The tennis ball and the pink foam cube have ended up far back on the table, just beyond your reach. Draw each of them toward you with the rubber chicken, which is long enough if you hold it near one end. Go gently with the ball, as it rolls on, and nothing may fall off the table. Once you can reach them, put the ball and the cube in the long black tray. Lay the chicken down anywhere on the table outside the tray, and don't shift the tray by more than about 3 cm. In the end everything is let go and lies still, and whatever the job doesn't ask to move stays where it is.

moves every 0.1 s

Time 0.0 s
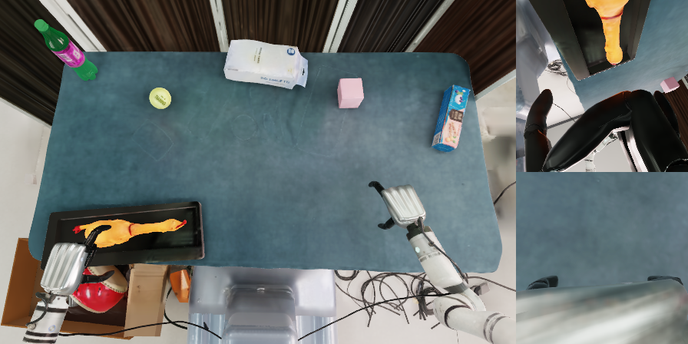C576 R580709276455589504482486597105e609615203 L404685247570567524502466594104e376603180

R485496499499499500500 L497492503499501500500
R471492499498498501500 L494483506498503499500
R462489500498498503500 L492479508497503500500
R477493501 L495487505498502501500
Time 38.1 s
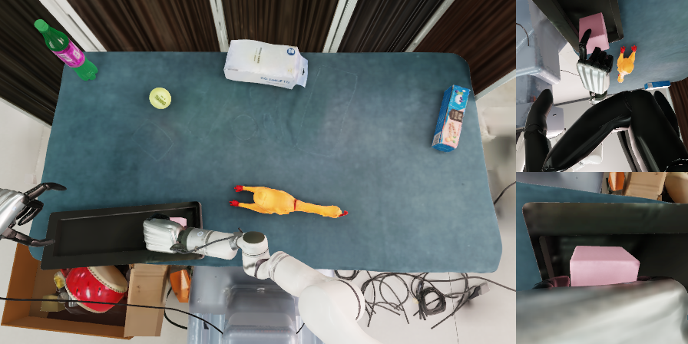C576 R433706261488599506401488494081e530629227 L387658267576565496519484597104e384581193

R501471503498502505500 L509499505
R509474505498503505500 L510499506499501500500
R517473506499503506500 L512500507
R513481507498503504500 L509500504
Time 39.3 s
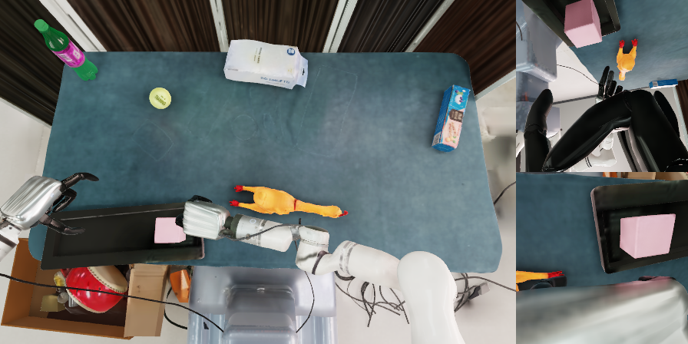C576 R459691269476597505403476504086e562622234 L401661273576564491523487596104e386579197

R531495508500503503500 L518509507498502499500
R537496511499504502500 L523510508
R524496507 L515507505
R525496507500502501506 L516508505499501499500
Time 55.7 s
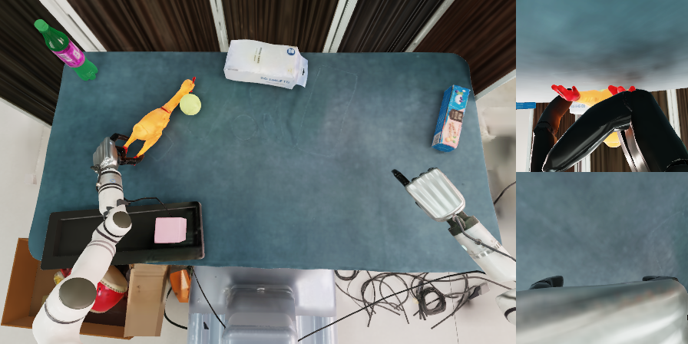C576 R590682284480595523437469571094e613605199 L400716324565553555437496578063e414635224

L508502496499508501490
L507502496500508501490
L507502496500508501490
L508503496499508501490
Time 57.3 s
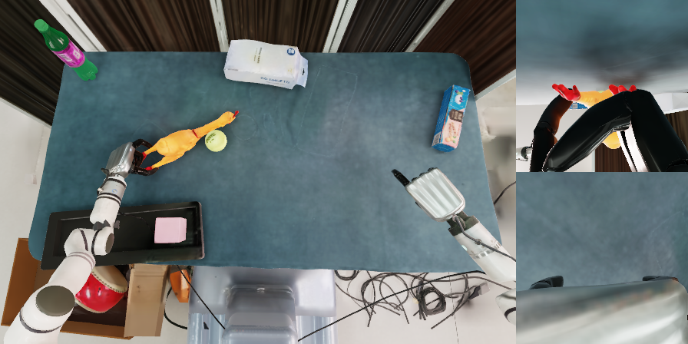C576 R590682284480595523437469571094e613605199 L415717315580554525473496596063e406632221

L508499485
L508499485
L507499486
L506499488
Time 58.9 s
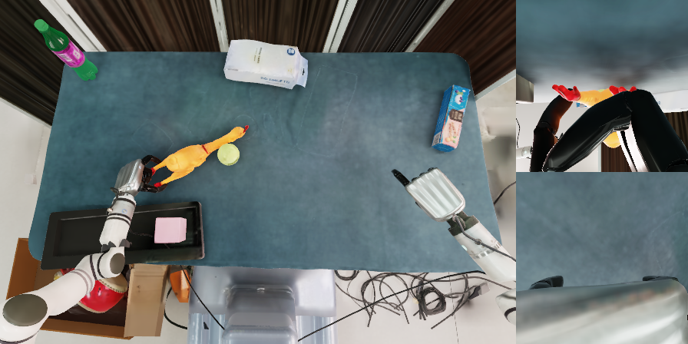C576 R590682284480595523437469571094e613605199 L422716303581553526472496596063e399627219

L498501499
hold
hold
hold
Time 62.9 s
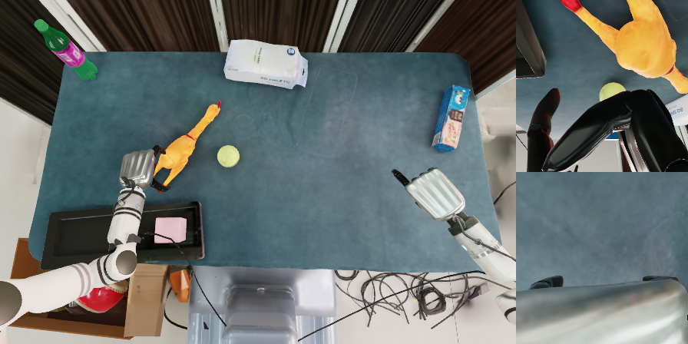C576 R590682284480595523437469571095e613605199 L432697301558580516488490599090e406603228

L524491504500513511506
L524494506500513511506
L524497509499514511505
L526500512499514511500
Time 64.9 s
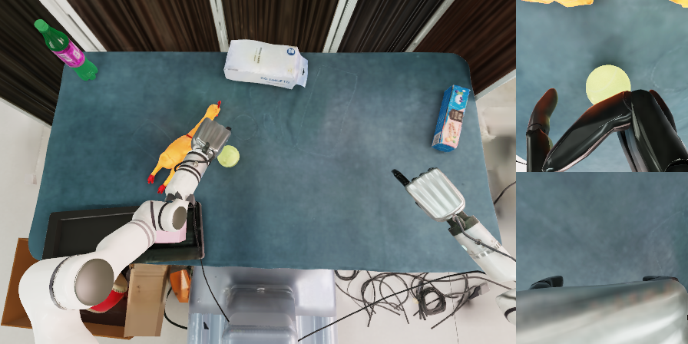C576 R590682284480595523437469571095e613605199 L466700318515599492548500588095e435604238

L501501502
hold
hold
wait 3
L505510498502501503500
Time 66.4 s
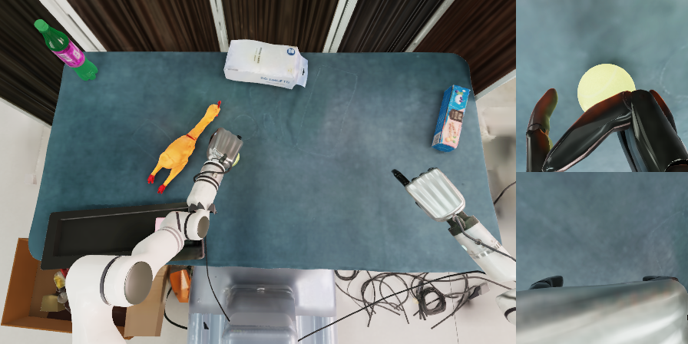C576 R590682284480595523437469571095e613605199 L471711316505600497549500587095e445614237

L501505500
L502506499
L501506499
L501505499
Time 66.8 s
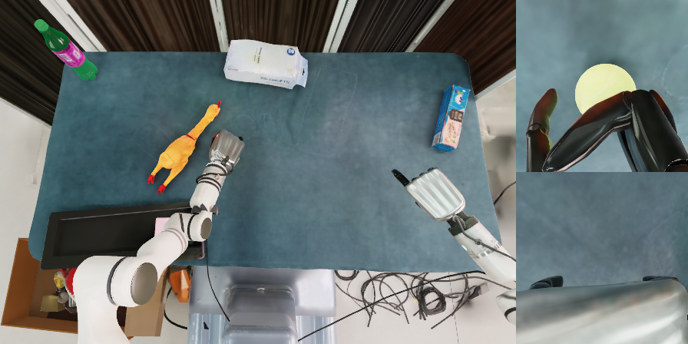C576 R590682284480595523437469571095e613605199 L472713316505600497549500587095e446616237

L500503500500500501460
L499501501501500501460
L500500500500499500460
L500500500500499499460
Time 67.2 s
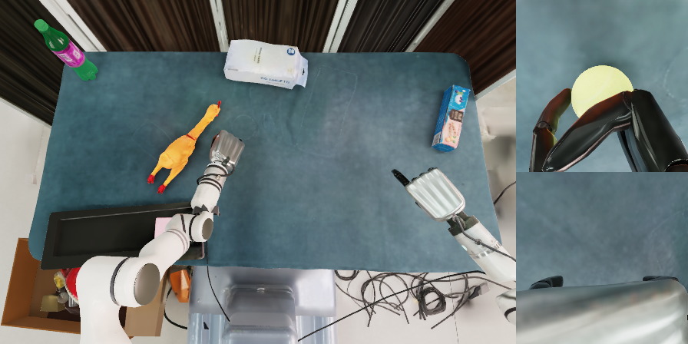C576 R590682284480595523437469571095e613605199 L472714316504600498549500587064e446617236

L501499500500500499460
L500499500500500500460
hold
hold
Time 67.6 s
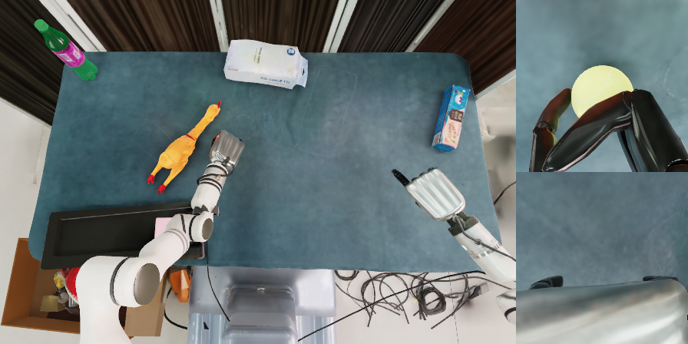C576 R590682284480595523437469571095e613605199 L472714316504600497549500587064e446616237

hold
hold
L493482495
L487464490
L479458491
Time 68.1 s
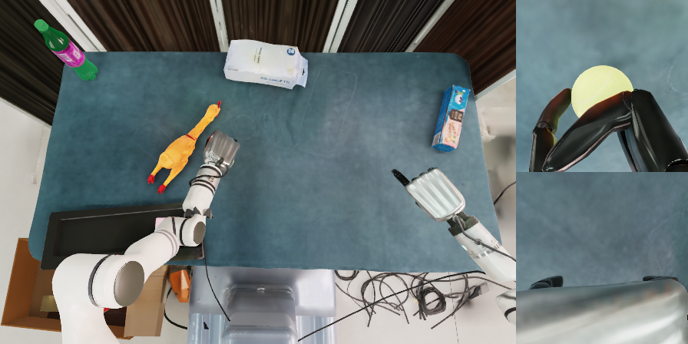C576 R590682284480595523437469571095e613605199 L468705312504600497549501587064e442607238

L474465487
L471479483501501500490
L469487484
L469492482
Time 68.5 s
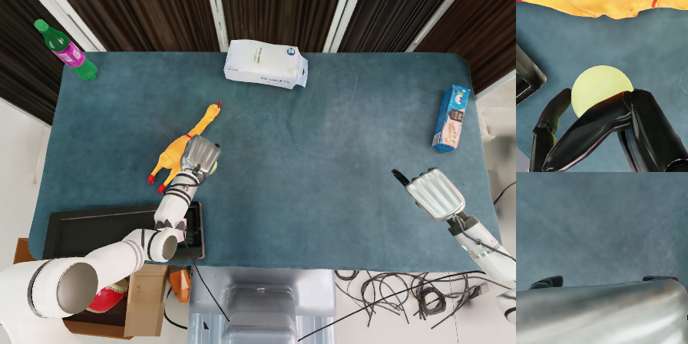C576 R590682284480595523437469571095e613605199 L456697305504600497549500587064e432596237

L482494491
L482495490
L476494484
L467494483500501500490
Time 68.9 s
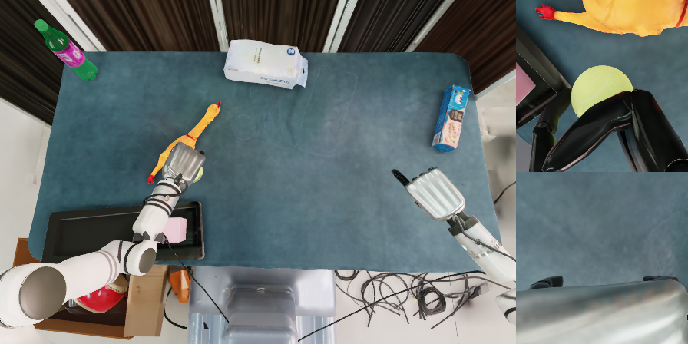C576 R590682284480595523437469571095e613605199 L446695300505600497550500587064e424593234

L480495490
L480497488
L476496483
L468496481
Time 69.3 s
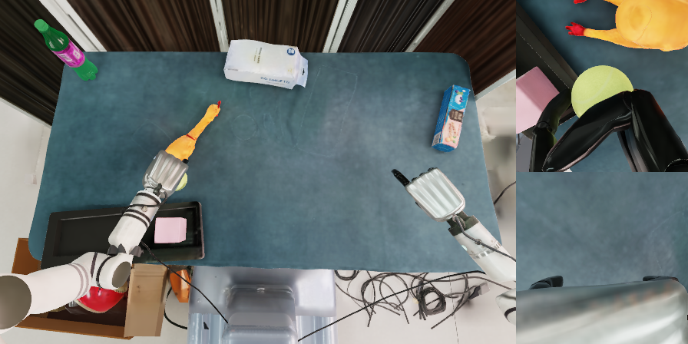C576 R590682284480595523437469571095e613605199 L436693294505600497550500586064e415590231

L481497489
L481499487
L476499482
L469500478500501501490
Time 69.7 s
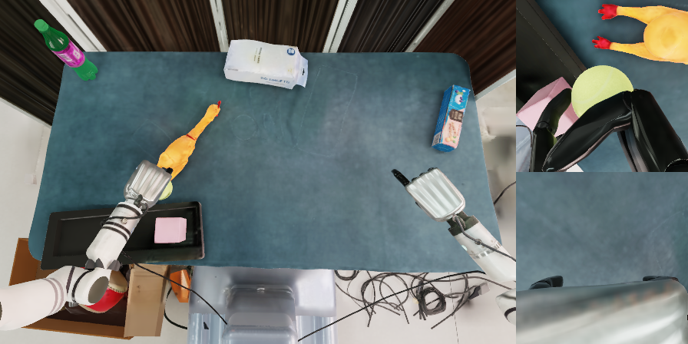C576 R590682284480595523437469571095e613605199 L426693288505600497551500586064e408589227

L482499487
L482500487
L478501482
L470503476
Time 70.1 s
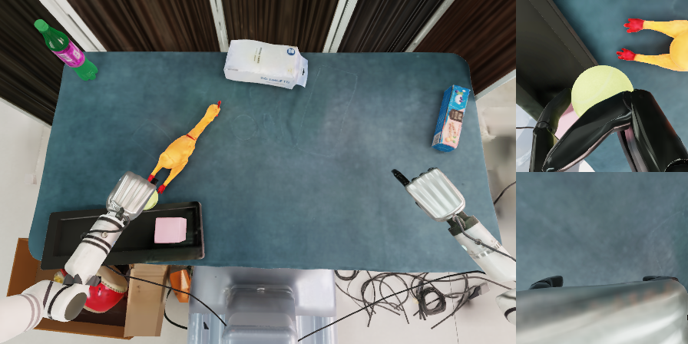C576 R590682284480595523437469571095e613605199 L417693281504600498551500586064e401589222

L483501485
L483502486
L479503481
L470506476500501501490
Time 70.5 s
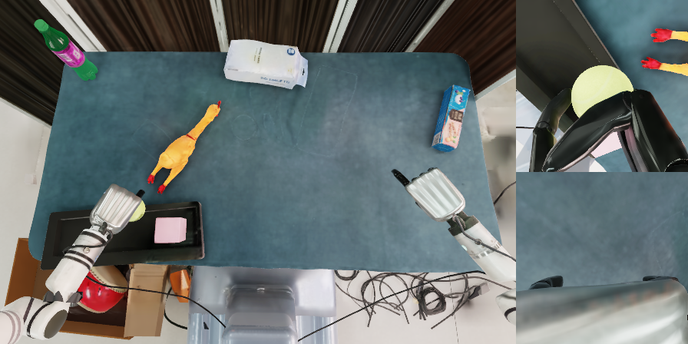C576 R590682284480595523437469571095e613605199 L408694273504600497552500586064e396590218

L482503485
L482503485
L478504481
L471507476
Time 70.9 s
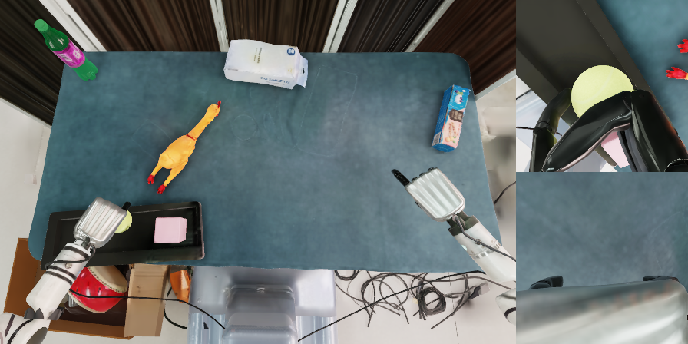C576 R590682284480595523437469571095e613605199 L399696266504600498552500585064e391593213

L484503486
L487509488
L485514487500501499490
L486516486
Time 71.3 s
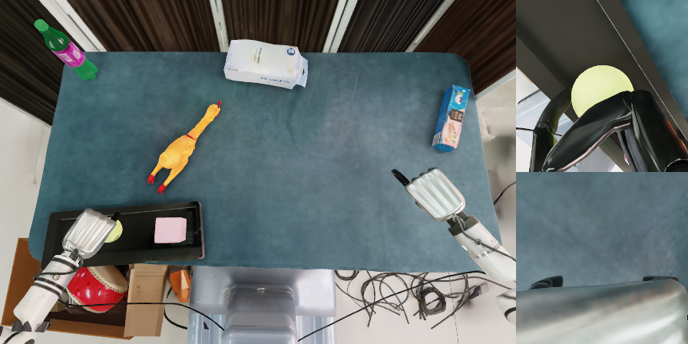C576 R590682284480595523437469571095e613605199 L392700261504600497552500585064e388597210

L494515493
L498516497
L499515497
L499511498
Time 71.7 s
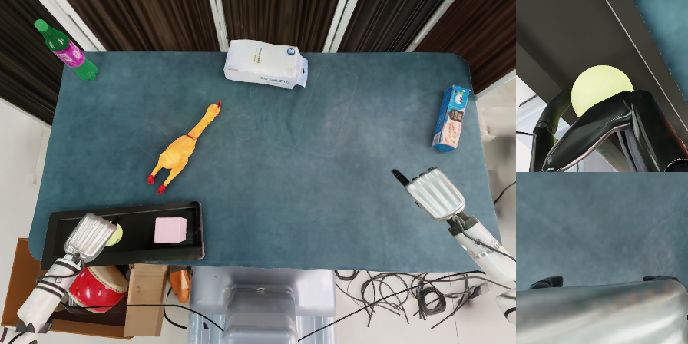C576 R590682284480595523437469571095e613605199 L390706259504600497553500585064e386603209

L499509499
L500508500
L501507500
L501506500
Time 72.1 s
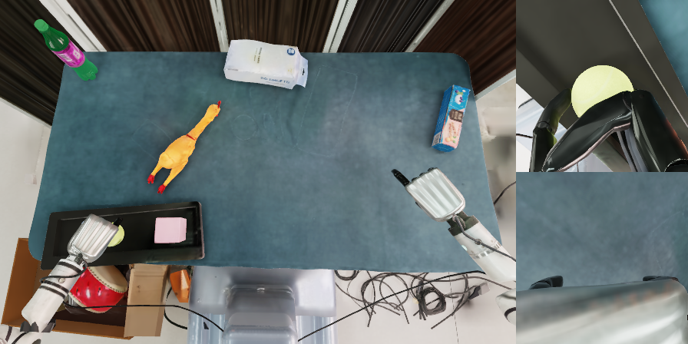C576 R590682284480595523437469571095e613605199 L390709259504600497553500585064e386606209

L500506500
L500507500
L500505501
L500502501501500500531
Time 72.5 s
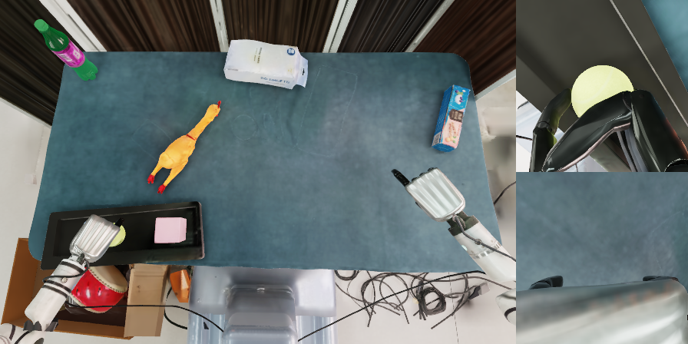C576 R590682284480595523437469571095e613605199 L390711259504600497553500585064e386608209

L500500500501500500531
L501500500500500500523
L501501500500500500506
hold
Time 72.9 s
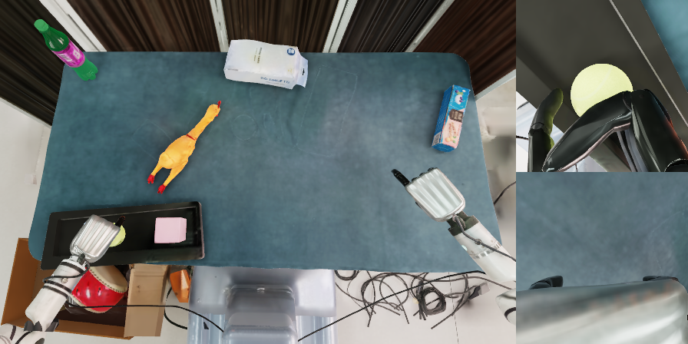C576 R590682284480595523437469571095e613605199 L390711259504600498553500585085e386607209

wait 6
L500483500500500500510
L500466499500500500510
L492459502500500499508
L487461502499500498506
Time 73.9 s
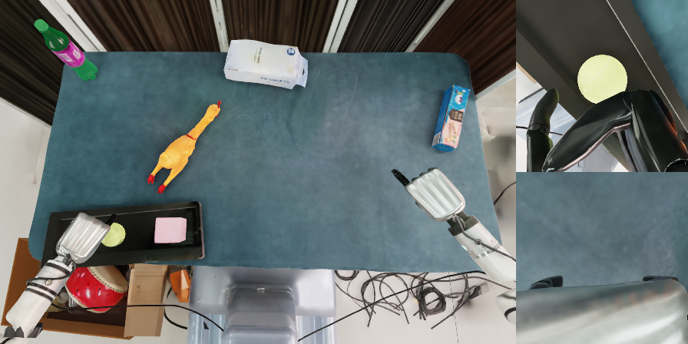C576 R590682284480595523437469571095e613605199 L388698259507600497552499585094e386597208

L475462504498499498500
L468464506496498496500
L460464508496498497500
L460464508497499496500
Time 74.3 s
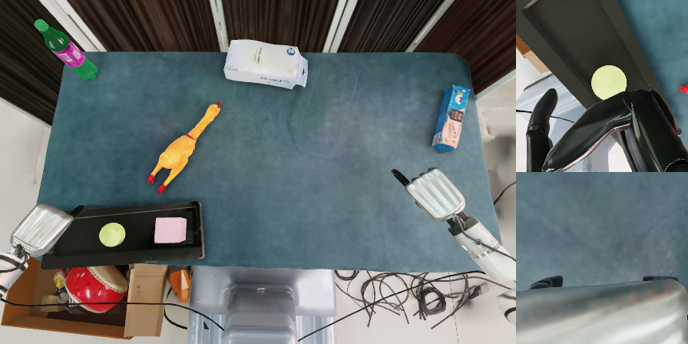C576 R590682284480595523437469571095e613605199 L375683262515599492548499588095e387587206

L476479504
L493495499
L502502497
L500501498
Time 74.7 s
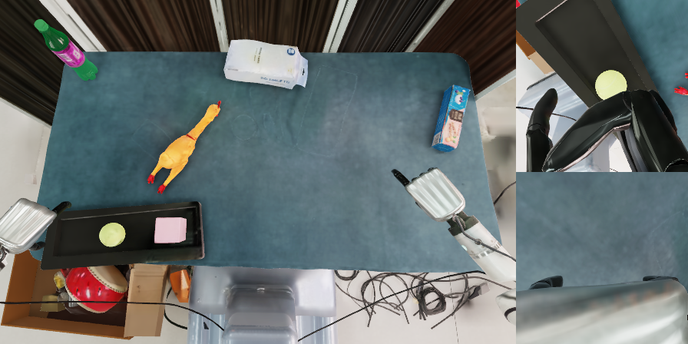C576 R590682284480595523437469571095e613605199 L371680263515599492549499587095e387586205

hold
hold
hold
hold
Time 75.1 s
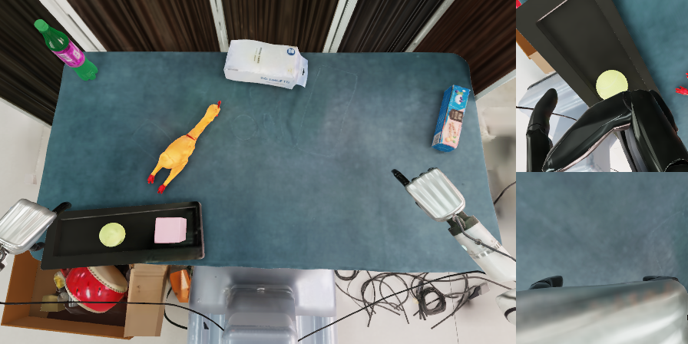C576 R590682284480595523437469571095e613605199 L371680263515598492549500587095e387586205

hold
hold
hold
hold
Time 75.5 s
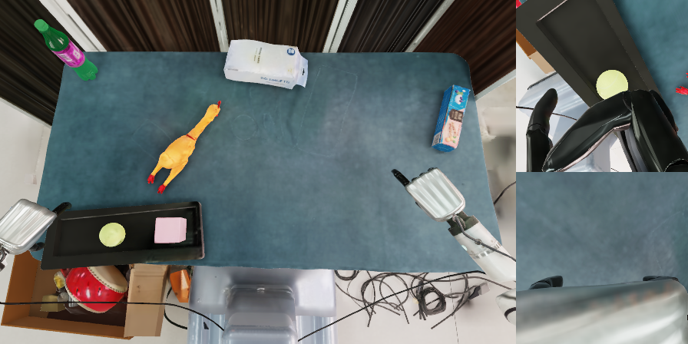C576 R590682284480595523437469571095e613605199 L371680263515598492549500587095e387586205

hold
hold
hold
hold
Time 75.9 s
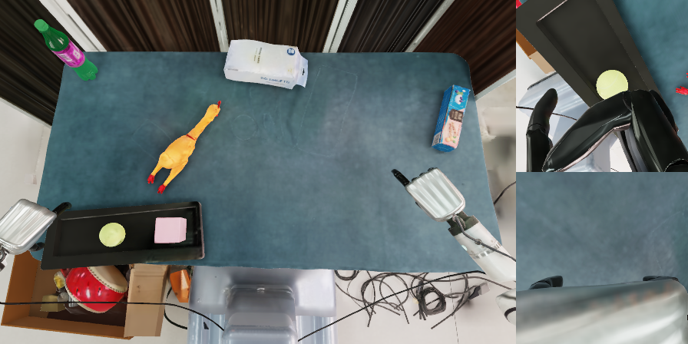C576 R590682284480595523437469571095e613605199 L371680263515598492549500587095e387586205

done
